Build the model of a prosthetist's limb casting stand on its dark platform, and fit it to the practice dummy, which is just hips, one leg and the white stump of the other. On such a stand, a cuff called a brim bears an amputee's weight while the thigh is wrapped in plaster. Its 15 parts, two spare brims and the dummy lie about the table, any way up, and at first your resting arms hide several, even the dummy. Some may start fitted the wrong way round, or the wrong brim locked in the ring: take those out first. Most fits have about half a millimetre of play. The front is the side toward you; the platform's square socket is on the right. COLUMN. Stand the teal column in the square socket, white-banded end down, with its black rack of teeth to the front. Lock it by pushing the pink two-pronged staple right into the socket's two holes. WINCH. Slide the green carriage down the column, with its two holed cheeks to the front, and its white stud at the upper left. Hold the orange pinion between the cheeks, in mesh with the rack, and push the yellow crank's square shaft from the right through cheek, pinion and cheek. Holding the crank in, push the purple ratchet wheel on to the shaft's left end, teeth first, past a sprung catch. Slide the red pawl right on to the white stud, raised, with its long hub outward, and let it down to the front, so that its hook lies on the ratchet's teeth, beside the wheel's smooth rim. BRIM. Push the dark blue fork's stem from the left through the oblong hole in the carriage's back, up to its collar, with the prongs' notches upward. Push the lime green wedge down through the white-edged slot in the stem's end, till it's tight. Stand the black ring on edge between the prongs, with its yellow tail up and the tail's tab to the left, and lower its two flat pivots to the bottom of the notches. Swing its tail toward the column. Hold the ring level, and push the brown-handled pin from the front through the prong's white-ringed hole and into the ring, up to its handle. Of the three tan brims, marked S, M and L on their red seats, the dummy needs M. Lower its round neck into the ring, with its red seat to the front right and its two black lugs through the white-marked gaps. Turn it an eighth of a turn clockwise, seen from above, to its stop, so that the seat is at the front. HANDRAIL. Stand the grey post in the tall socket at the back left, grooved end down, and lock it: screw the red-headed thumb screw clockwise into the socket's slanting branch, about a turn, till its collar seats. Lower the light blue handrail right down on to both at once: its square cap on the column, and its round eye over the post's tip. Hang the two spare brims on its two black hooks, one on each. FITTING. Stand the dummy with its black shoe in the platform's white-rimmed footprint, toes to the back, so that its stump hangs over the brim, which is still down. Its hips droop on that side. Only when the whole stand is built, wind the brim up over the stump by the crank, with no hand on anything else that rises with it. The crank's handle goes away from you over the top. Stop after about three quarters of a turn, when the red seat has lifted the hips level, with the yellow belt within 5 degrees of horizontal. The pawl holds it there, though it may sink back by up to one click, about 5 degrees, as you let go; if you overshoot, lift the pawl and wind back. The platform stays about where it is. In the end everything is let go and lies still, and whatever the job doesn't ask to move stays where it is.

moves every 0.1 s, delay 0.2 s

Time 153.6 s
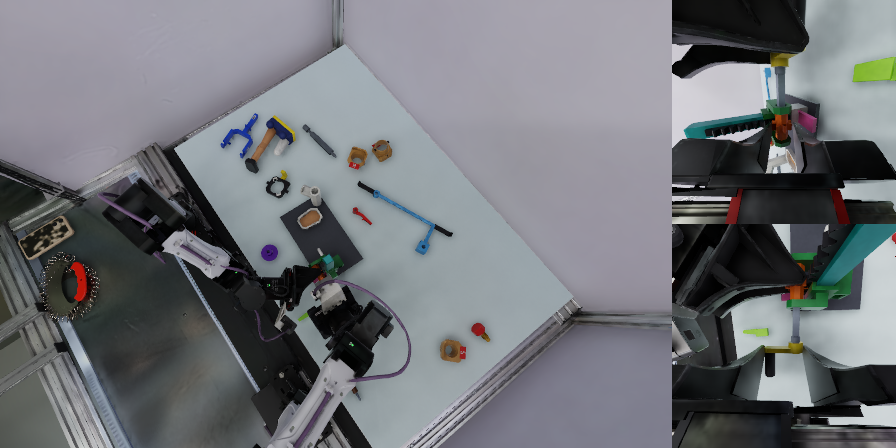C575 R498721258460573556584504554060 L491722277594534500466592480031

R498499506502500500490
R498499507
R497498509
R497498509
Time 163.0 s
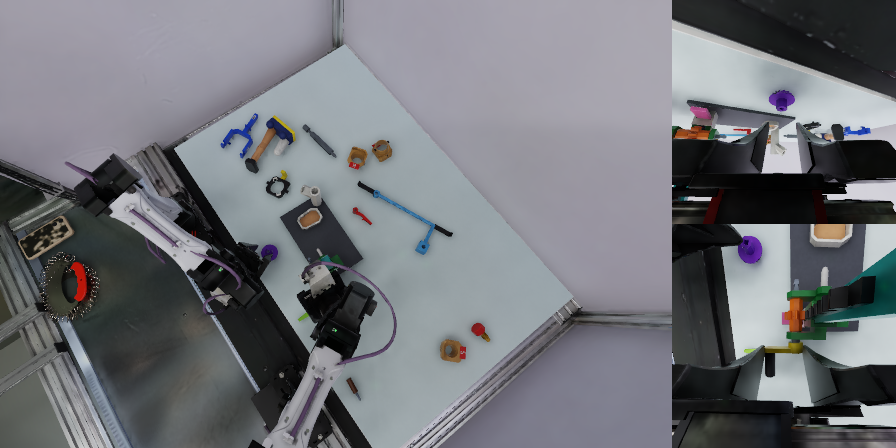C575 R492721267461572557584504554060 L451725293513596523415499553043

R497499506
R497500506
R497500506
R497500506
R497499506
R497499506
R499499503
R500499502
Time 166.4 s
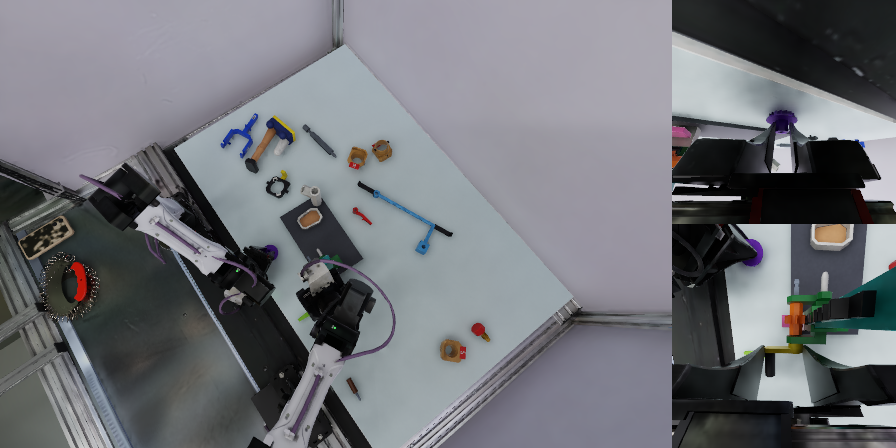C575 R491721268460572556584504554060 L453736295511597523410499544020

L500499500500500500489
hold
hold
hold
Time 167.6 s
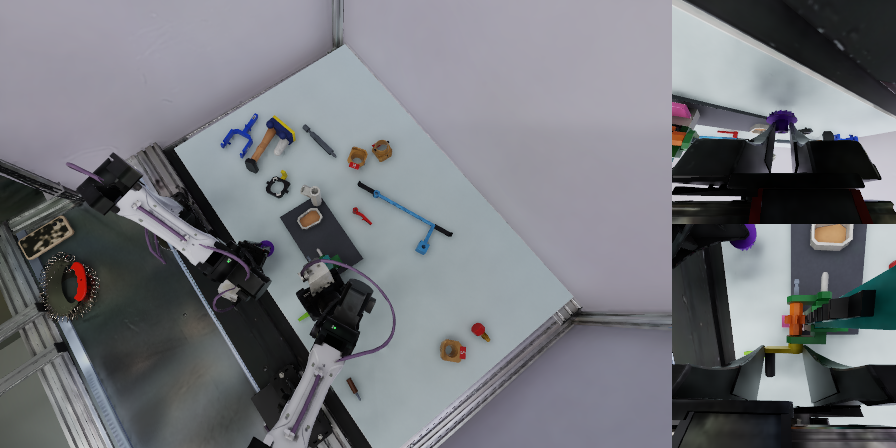C575 R491721268460572556584504554060 L452725297512598517409505540020

L514461512461497472490
L532479503464500472490
L549487495466502471490
L560492490469503472490
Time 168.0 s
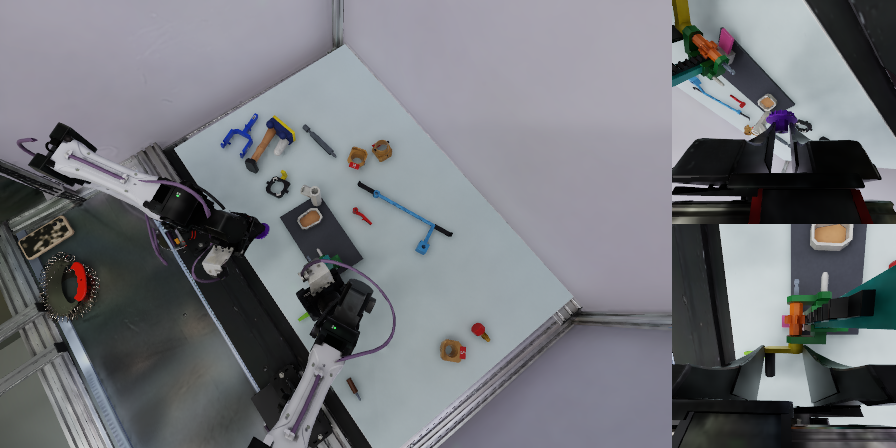C575 R491721268460572557584504554060 L453707306539591485411541519020

L564493489472504472490
L562493489474504472490
L559493490475504473490
L552492491476503474490
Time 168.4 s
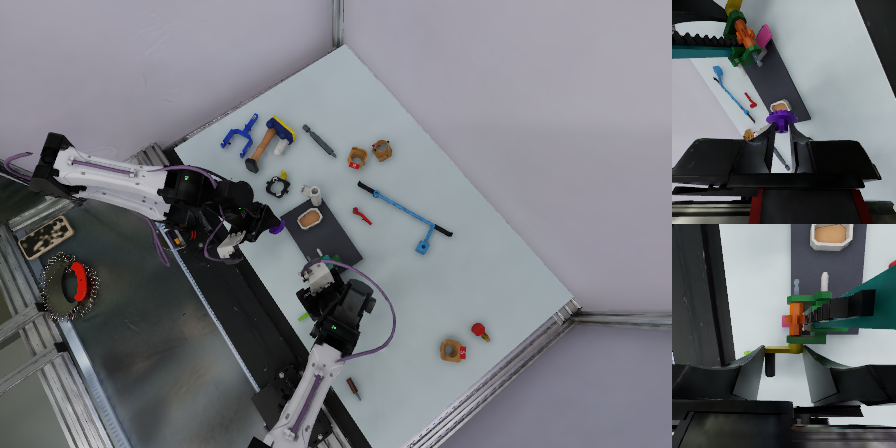C575 R491721268460572557584504554060 L464711309555576466419559500020

L548489492477503475490
L540488492477503476490
L535487492478504476490
L526486491478505478490
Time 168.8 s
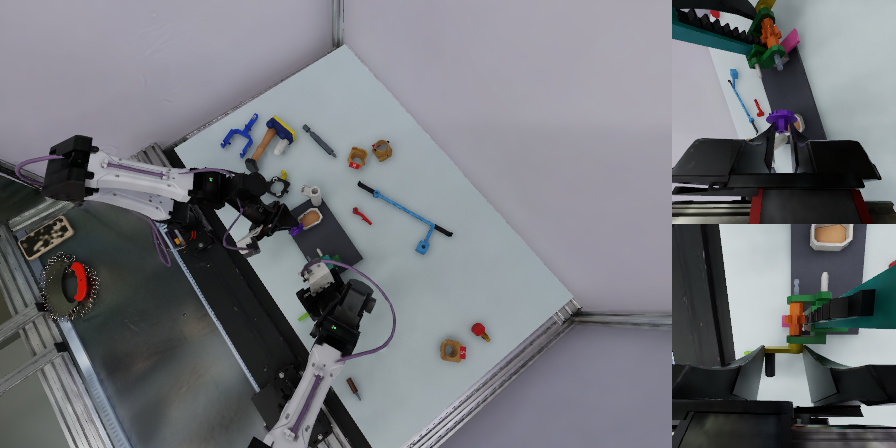C575 R491721268460572557584504554060 L475717309565560453428568486020

L521484490479505478490
L513481487480507479490
L508480485481508480490
L500480482481509482490
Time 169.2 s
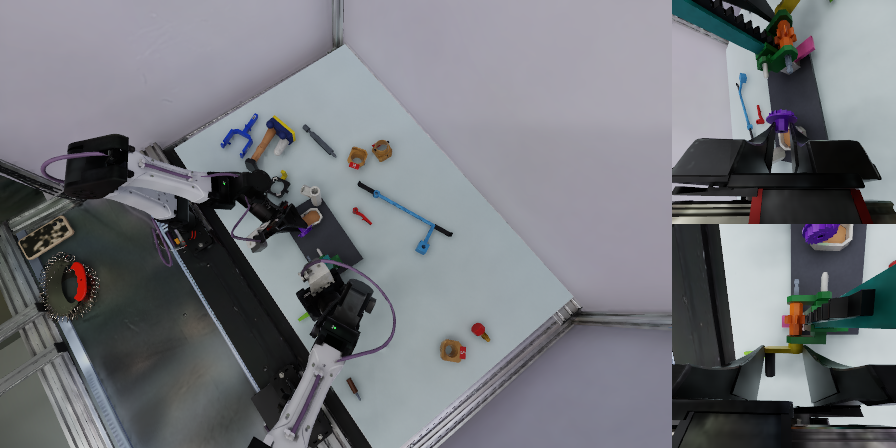C575 R491721268460572557584504554060 L480722309571543444435571472020

L495481479482510484490
L495484473485510488490
L497485468489511490490
L504484468493509492490
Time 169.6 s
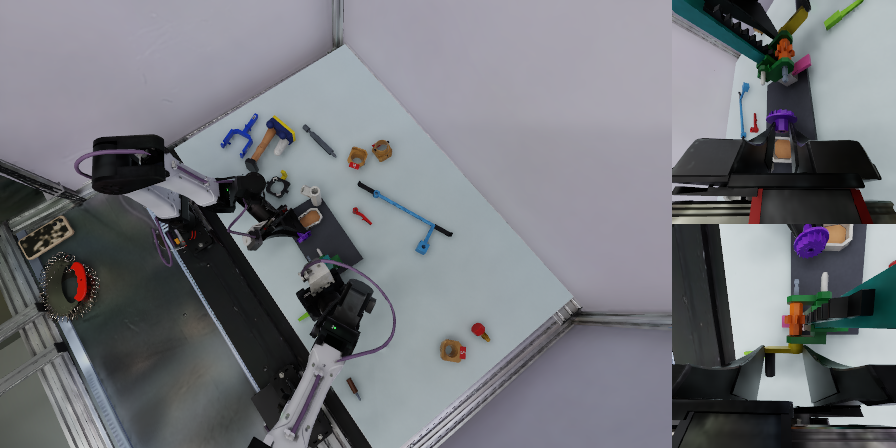C575 R491721268460572557584504554060 L478725305571528435438569462020

L506486469496508493490
L506488479497505494490
L507488490498502495490
L508488497499500494490
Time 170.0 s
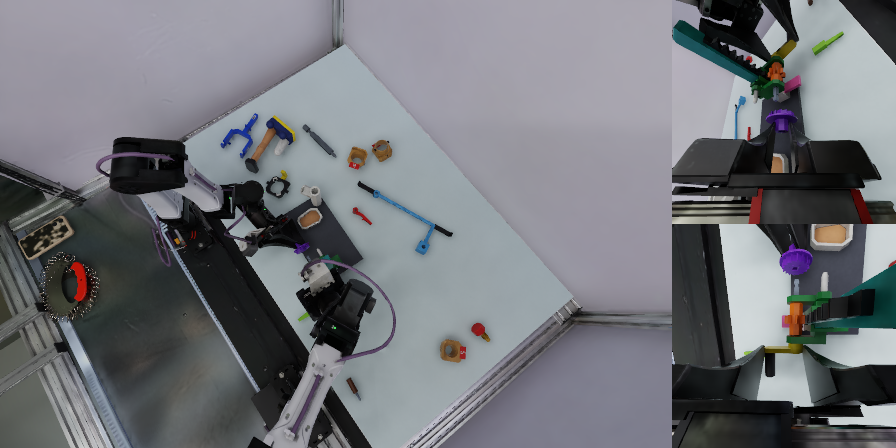C575 R491721268460572557584504554060 L477725297566522428436568463020

L509487499499499494490
L508487499500499494490
L508487499500499494490
L507489500500499495490
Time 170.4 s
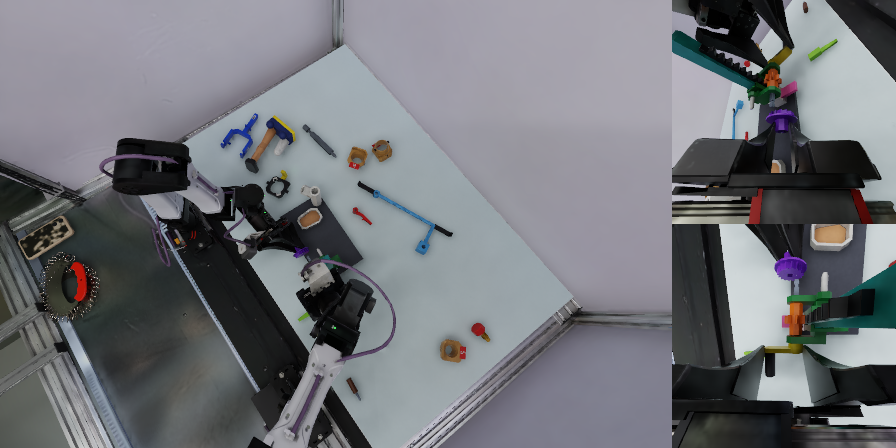C575 R491721268460572557584504554060 L477725295564521427436567463020

L507490500500499496490
L505493500500500497490
L503495500
L501498500
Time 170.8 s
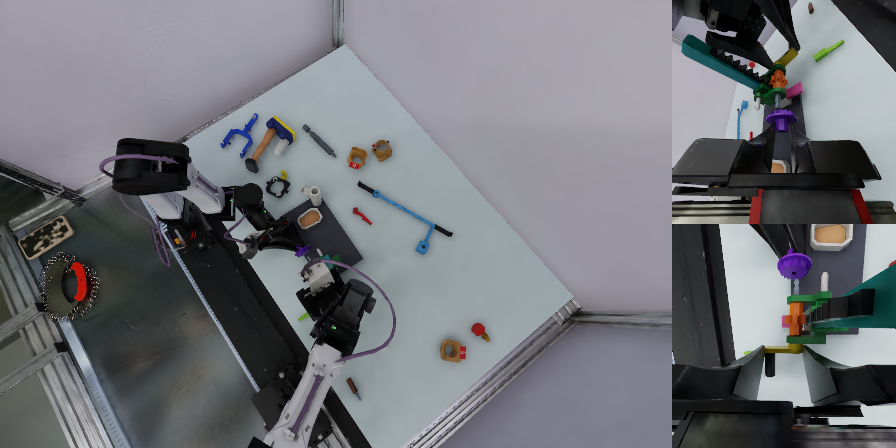C575 R491721268460572557584504554060 L478723295566519427439569462020

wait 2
L501501500
L502502500501500501490
L503500498
L503499497500500501490
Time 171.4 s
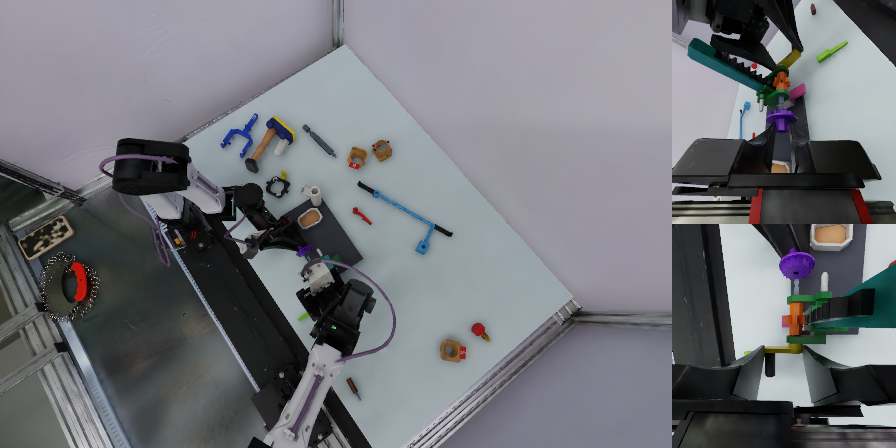C575 R491721268460572557584504554060 L479722295566518427440570462020

L502501497
L501502497
L500502498
L499503497500500501490
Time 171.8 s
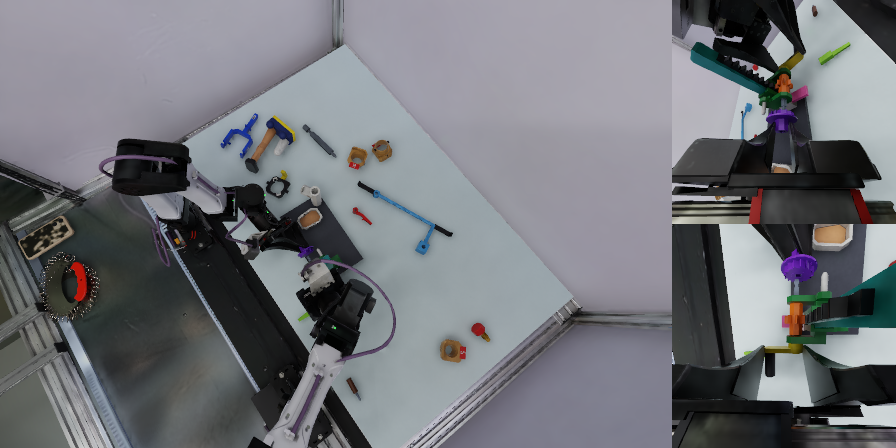C575 R491721268460572557584504554060 L480721295566518427440571463020

L499503499
L499503499
L500503500
L500503500
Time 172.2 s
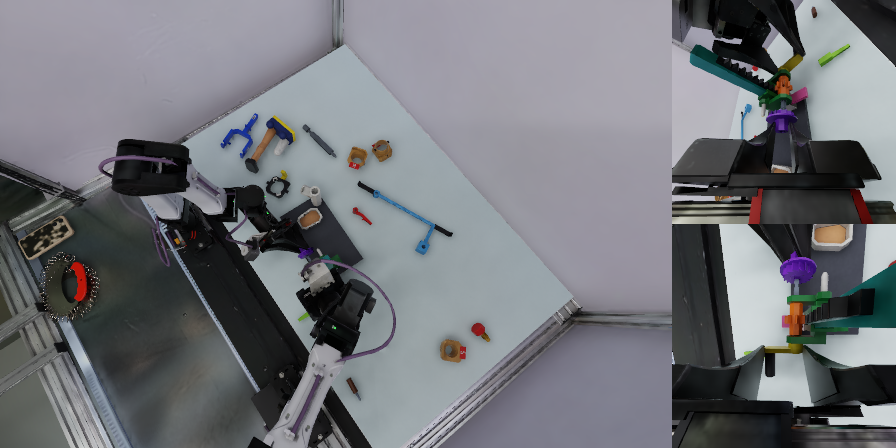C575 R491721268460572557584504554060 L480721294566518427440571463020

L499503500
L499503500
L499503500
L499503500
L499503500
L499503500
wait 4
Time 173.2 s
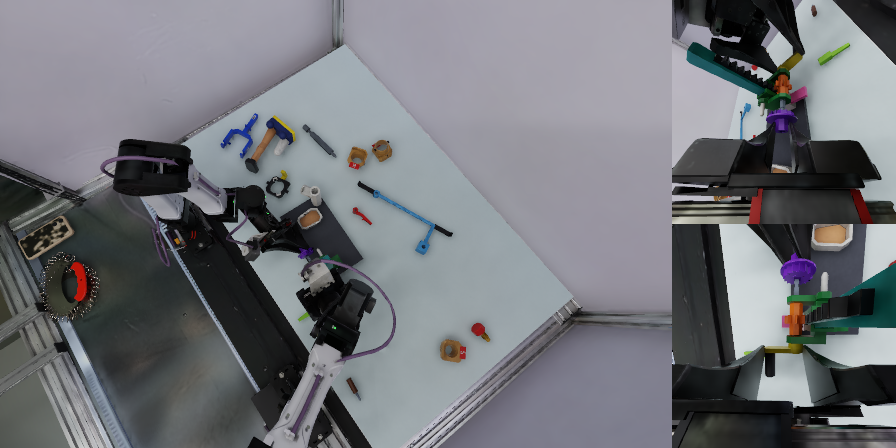C575 R491721268460572557584504554060 L480721294566518427440570463020

L500501499500500502490
L500502499
L501501499
L502500499
L503499498
L504498497
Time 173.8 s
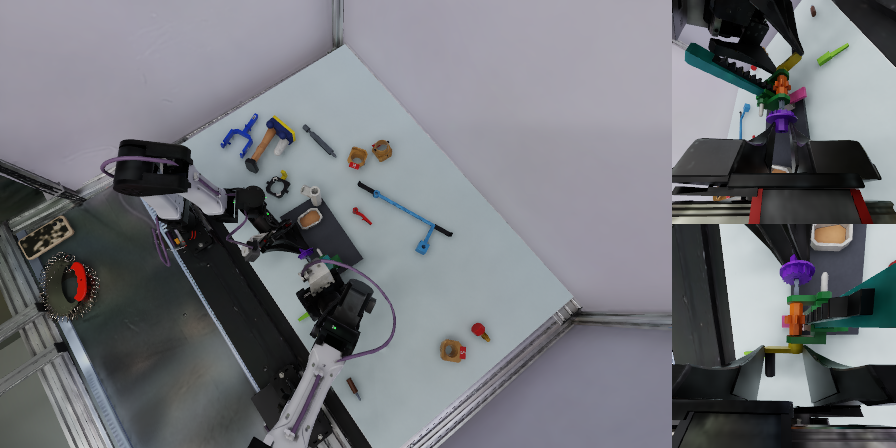C575 R491721268460572557584504554060 L480722294566518427439570463020

L505498496
L505498495
L505498495
L505498495500500500490
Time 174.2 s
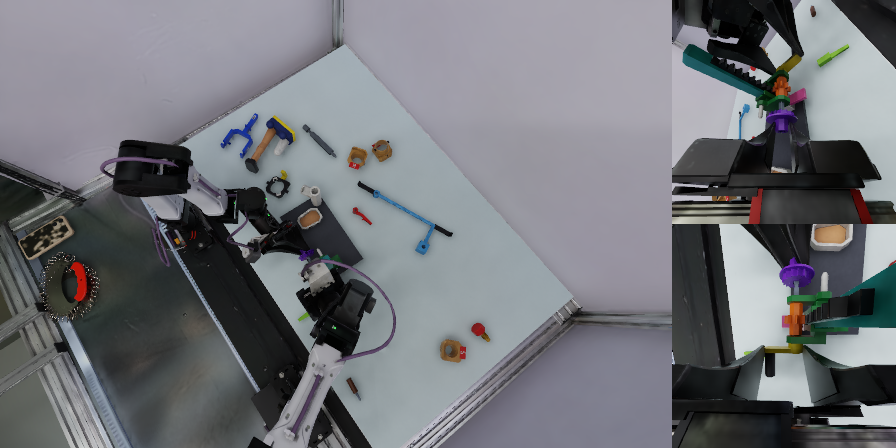C575 R491721268460572557584504554060 L481722293566519427439570463020

L505498494
L505498493
L506497492
L505497492499501499490
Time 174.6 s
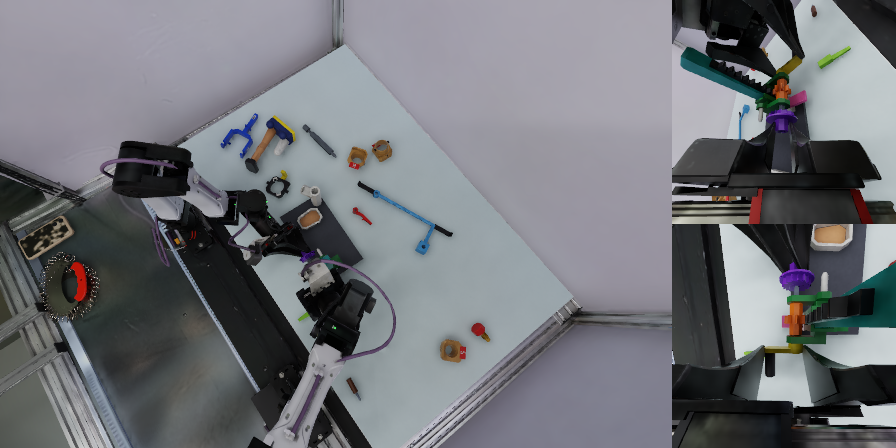C575 R491721268460572557584504554060 L481722291566519428439570463020

L505496492
L505496491499503498490
L505495489499504498490
L504494487499505498490
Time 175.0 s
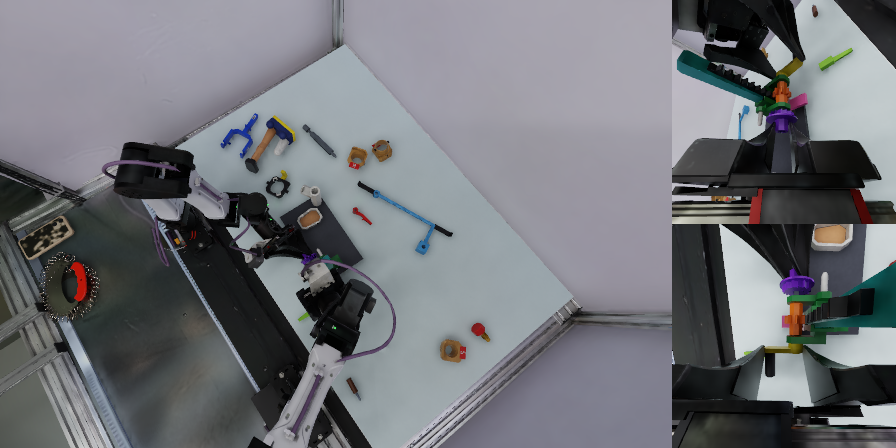C575 R491721268460572557584504554060 L482722290567519428439570462020

L502493489499504498490
L501495493499503498490
L501496493500503499490
L501497496500502499490
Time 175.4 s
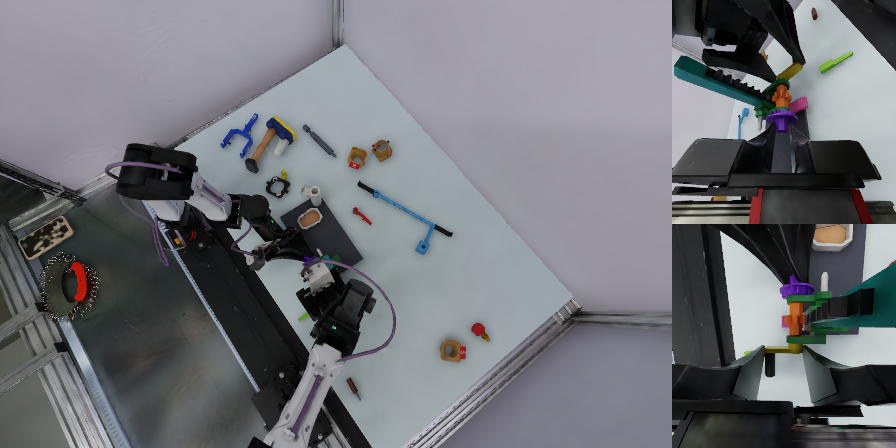C575 R491721268460572557584504554060 L483722288566519427439570463020

L501499499500501500490
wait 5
R500499501500500500514 L501499499500501500514
R500499501500500500512 L501499499500501500512
R500499501500500500510 L501499499500501500511
R502503497497501498500 L498501499
R502503497497501498500 L497503499
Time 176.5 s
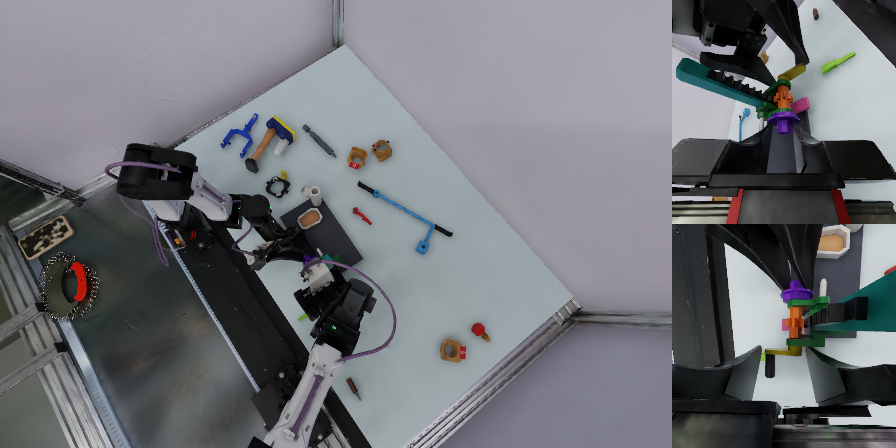C575 R491720269458570558583504555071 L484721288566518427439570463031

R502503497497501498500 L497502500
R502502497497501499500 L498502500
R502502497497501499500 L498502500
R503498489496500499500 L488502507500501501500
R504493481495499500500 L479502514500502503500
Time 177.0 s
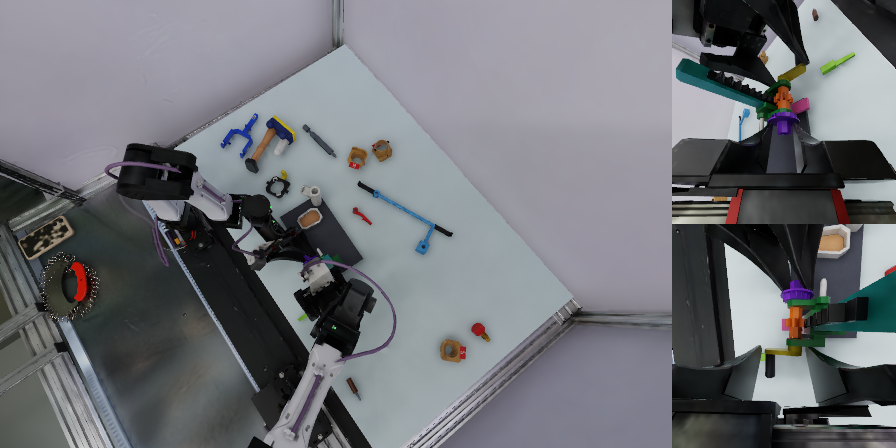C575 R491720269458570558583504555071 L484721288566519427439570463031

R507485475495500501500 L471503530499498506500
R510477471495501502500 L469501545499492508500
R521460473497513505500 L483499552497482515500
R528448476497523509500 L496501552495475522500
